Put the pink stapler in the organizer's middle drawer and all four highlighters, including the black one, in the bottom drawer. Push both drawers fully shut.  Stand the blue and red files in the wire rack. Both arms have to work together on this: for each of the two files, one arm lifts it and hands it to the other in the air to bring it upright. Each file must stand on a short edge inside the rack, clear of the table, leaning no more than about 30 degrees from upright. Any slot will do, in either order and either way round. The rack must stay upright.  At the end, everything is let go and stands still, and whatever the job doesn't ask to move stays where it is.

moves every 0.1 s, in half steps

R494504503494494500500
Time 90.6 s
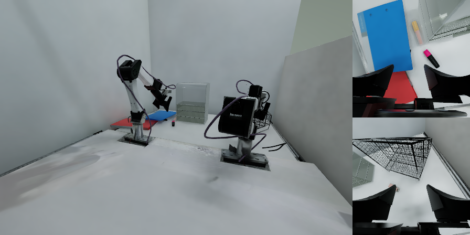C517 R614562460549531581581519444090 L474572541537572559579509440091

R489508509488488497500
R479514516476478494494
R470516524469470491494
R463510531465462489491
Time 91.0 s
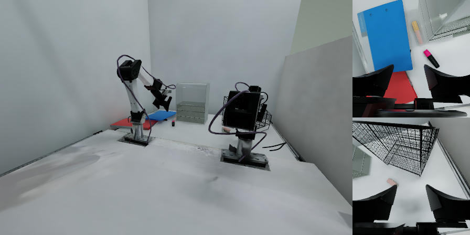C517 R611567461542542581585513450085 L474572541537572559579509440091

R465498533465460485495
R469496532465460483492
R469498532465460483495
R469502530465460485492
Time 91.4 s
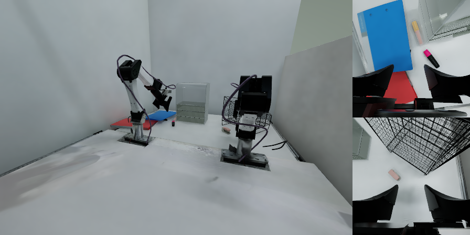C517 R605570465529554579593502464077 L474572541537572559579509440091

R469504530465460485495
R469504530465460485493
R469504530465460485495
R470504528465460485492
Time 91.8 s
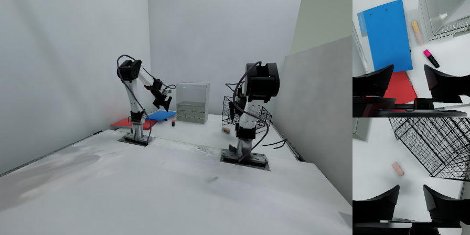C517 R599573470514570570599493487069 L474572541537572559579509440091

R472504528465462485495
R472506526463460485493
R472506526463460485495
R474506524465462485492
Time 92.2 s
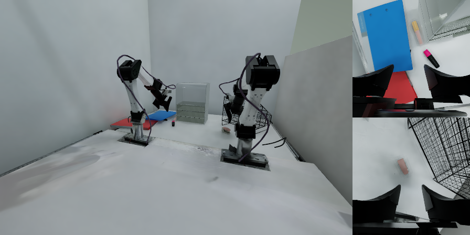C517 R594577474505582556599488509061 L474572541537572559579509440091

R476506518469466487495
R481504512475472490500
R489498507483480493500
R491496507487484493495
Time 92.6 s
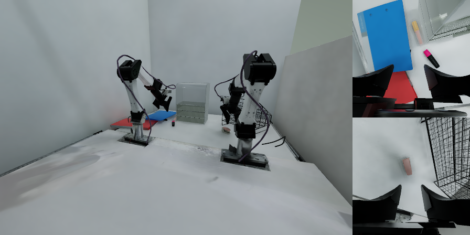C517 R591579475501589546597487523057 L474572541537572559579509440091

R489494509487484493495
R487496511485482493500
R485496513485482493500
R487498511485482493500
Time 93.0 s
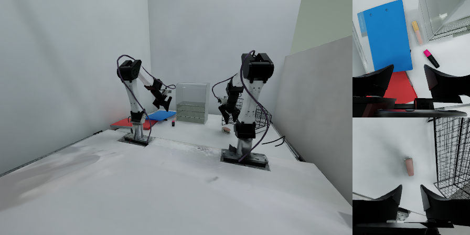C517 R589580477500592539594487531053 L474572541537572559579509440091

R491496507488486495500
R496494506492490495500
R500490502496494498500
R500488502
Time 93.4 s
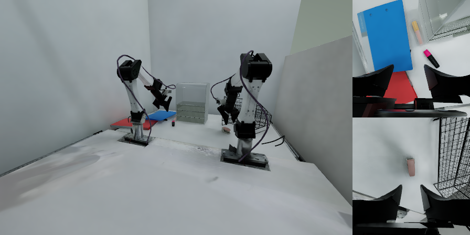C517 R588581477499593536593488534053 L474572541537572559579509440091

R500488504
R500488506
R500490506
R498496502
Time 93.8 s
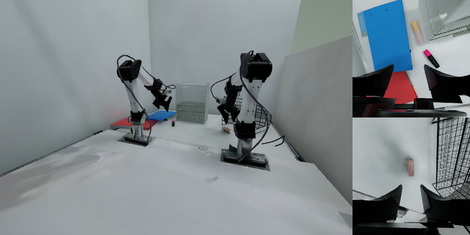C517 R588579478499593536593487535053 L474572541537572559579509440091

hold
hold
hold
hold
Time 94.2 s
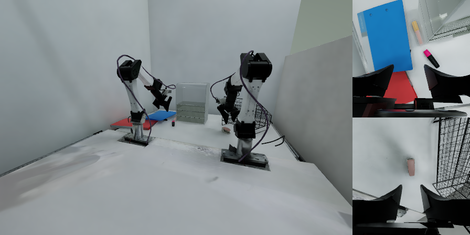C517 R588579477499594535592487536053 L474572541537572559579509440091

hold
R497508512500498500500
R492516523500496500500
R486536545500490500500
R483544561504488498500
R485538561508488499500
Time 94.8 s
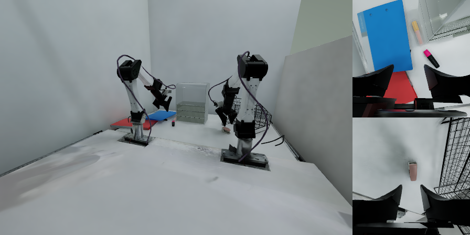C517 R586585480498595531591489540053 L474572541537572559579509440091

R489534557512492499500
R496528550514496501500
R498528546514498501500
R499528540512498501500
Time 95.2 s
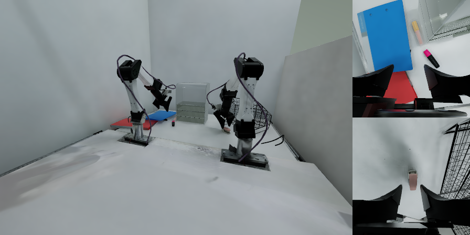C517 R585591486498595532590488543053 L474572541537572559579509440091

R497522532510500501500
R498518526508500501500
R498516522508500501500
R498518520506500500500
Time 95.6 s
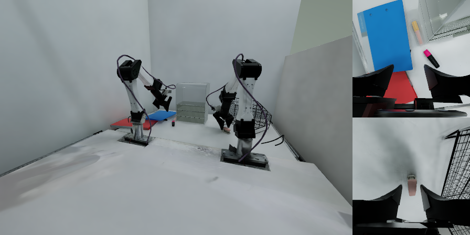C517 R585594488497594533589487543053 L474572541537572559579509440091

R499518518506500500500
R499520516
R497516516506500500500
R497510514506500500500
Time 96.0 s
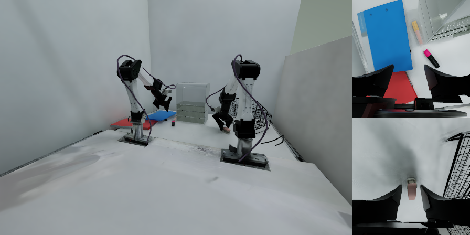C517 R585597489497594533589487543053 L474572541537572559579509440091

R497506510506500500500
R499502508
R500502506
R500502504
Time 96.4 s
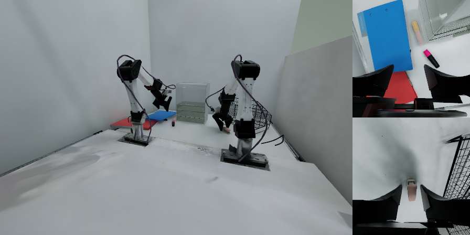C517 R585597490497594534589487543053 L474572541537572559579509440091

R500502504
hold
hold
R500504494
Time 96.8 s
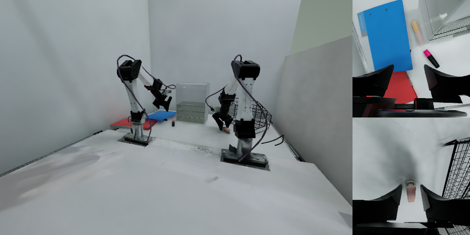C517 R585597491497593536589486543053 L474572541537572559579509440091

R501504492
R500502494
hold
hold
hold
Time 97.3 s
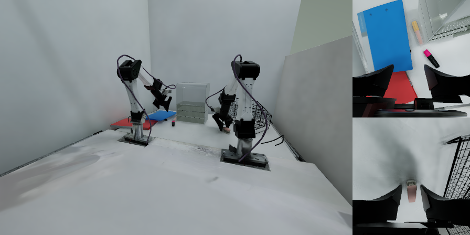C517 R585598490497594535589486543053 L474572541537572559579509440091

R500498500500500502460 L521498492504498496500
R500498500500500502460 L542496481511494493500
R502498500500500500460 L567494471515490487500
R502498500500502500473 L581482469524486482500
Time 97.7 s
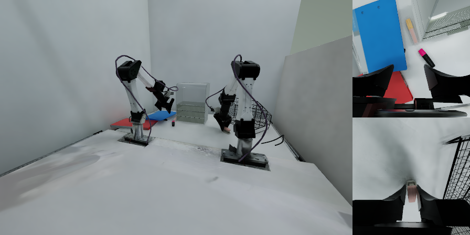C517 R585598490497594535589486543028 L481575536538571559579509439091

R502498500500500500473 L584466479530480476500
R502498500500500500473 L560464497528480478500
R500486498 L558464499528478476500
R500476496 L562464499528476474500
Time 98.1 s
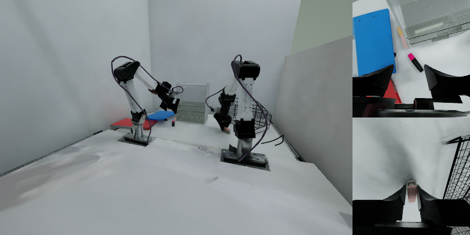C517 R585598490497594535589487543028 L492574531540563567581509443091

R500464494 L575466488530476472500
R500464496 L563468491524480476500
R496448500502494500490 L559470495524476476500
R494434501502488500490 L561474495524474476500
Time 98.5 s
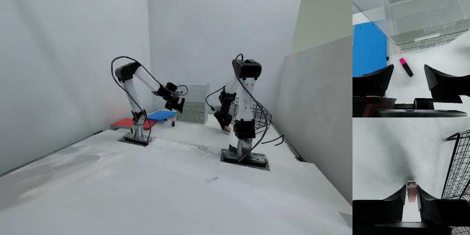C517 R585595489497594534589487543028 L502571526542554573584508446091

R492418503504482498490 L571478486526474476500
R492428505504482500490 L559480487522480480500
R488440505504476500490 L555474492522476476500
R482456503500470500490 L559466495524474472500
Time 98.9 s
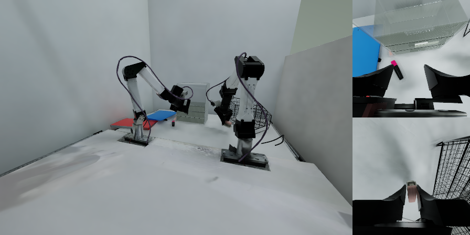C517 R585586489496593537586485548028 L512572521541546579586507450091

R478458504498464500490 L575464486529474470500
R479460506502470500490 L567464487524480474500
R475448514504462500490 L544454506518480475500
R471442514506456500490 L520446520514482475500
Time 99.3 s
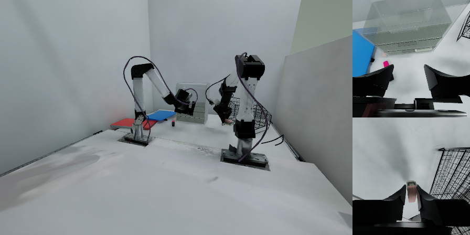C517 R583582489493594534579485559028 L521574516540537584589508455091

R462426521506446499490 L510452523510484479500
R458418525508442499490 L511462517507490485500
R464432519506454499490 L509468513505492486500
R471440516504466498490 L511470513505492488500
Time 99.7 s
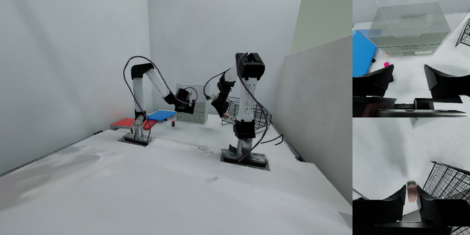C517 R579573493486593535562481576028 L521571518538533587591504459091

R475450512502478498490 L509472511505494488500
R477450516504484498490 L507480509503496492500
R476456518504486498490 L502492504
R481466514502490498490
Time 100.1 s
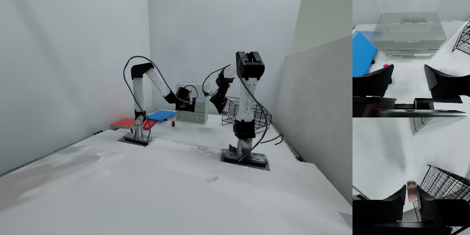C517 R577567495485592536557478579028 L522568519537529588592501461091

R485474511500492498490
R487478511500492498490
R489480511500494498490
R489482513500494498490
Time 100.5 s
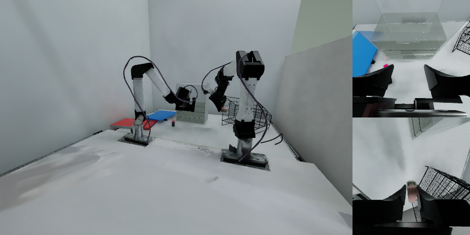C517 R575563497484591537555477580028 L522568519537529588592501461091

R489484513500494498490
R491488511500494498490
R493494507
R496496506
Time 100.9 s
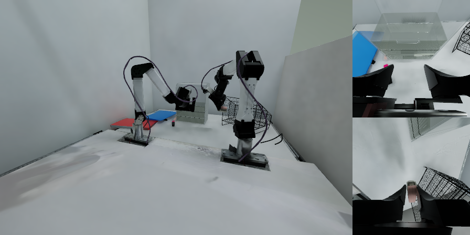C517 R575561497484591538554476581028 L522568519537529588592501461091

R495496508
R495496508
R495496508
R496498506
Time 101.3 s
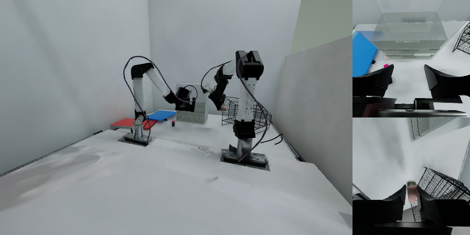C517 R574561498484591538554476581028 L522568519537530588592501461091

hold
hold
hold
hold
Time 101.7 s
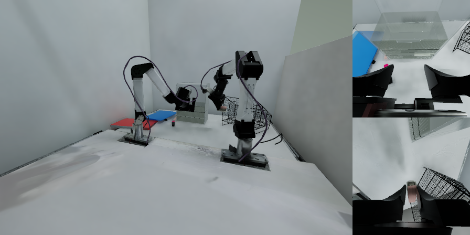C517 R574561498484591537553476582028 L522568519537530588592501461091

hold
L505508512
L510518525
L519530542
L526542546
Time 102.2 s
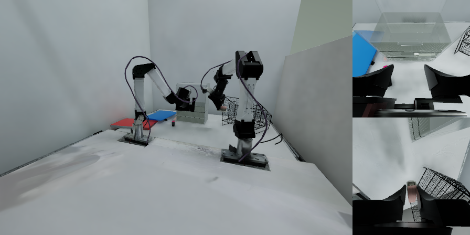C517 R574561498484591537553476582028 L523570523535530588593500463091

L527544542
L525532532
L524516528
L524506526504504498500
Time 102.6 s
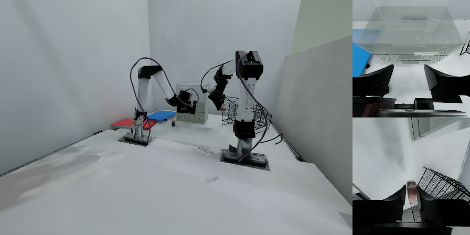C517 R574561498484591537553476582028 L525575529535531588593500463091

L520506524
L516508521
L512512519
L513514517
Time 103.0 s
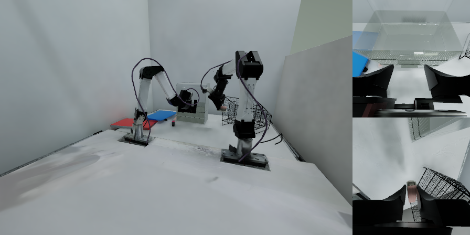C517 R574561498484591537553476582028 L527574532536530588593499463091

L513514517
L511514515
L507514509
L506512504
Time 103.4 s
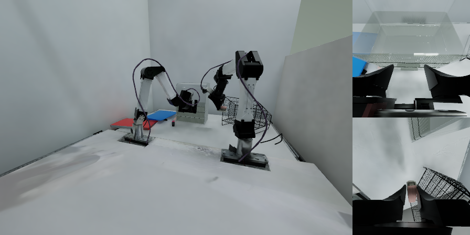C517 R574561498484591537553476582028 L528575534536530588593499463091

L504512502
L504512502
L504512502
L504510502
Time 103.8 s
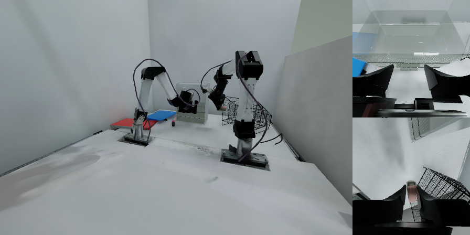C517 R574561498484591537553476582028 L528576534536530588592500462091

L502504500
hold
hold
hold
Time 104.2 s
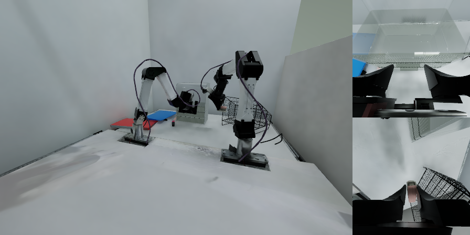C517 R574561498484591537553476582028 L528576534537530588592501461091

hold
L500492498500500498484
L500486498500500498484
L500486498500500500488
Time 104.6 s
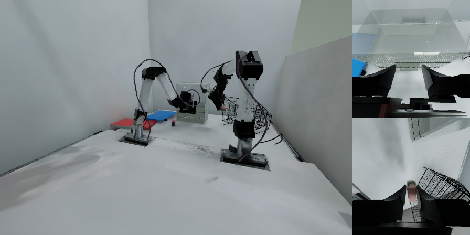C517 R574561498484591537553476582028 L528576534537530588592501461075

L500488498
L500488498500500500479
L498486498500500498479
L500486498500500498484
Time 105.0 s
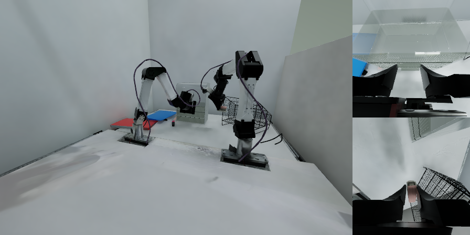C517 R574561498484591537553476582028 L528577534536531588592502462066

L502486496500500496489
L502486496500502498489
L502486496500502498489
L502488498
L502488498
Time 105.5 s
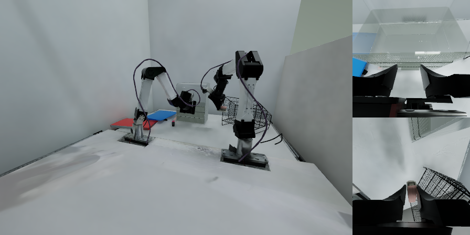C517 R574561498484591537553476582028 L528577534536532588592502462066

L502488500
L502488502
L500488496
L497488488
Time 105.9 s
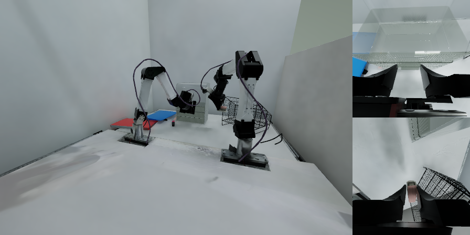C517 R574561498484591537553476582028 L528577534536532588592502462066

L485490461506500495490
L473490436511500493490
L475490440511498493490
L475490436515498491490
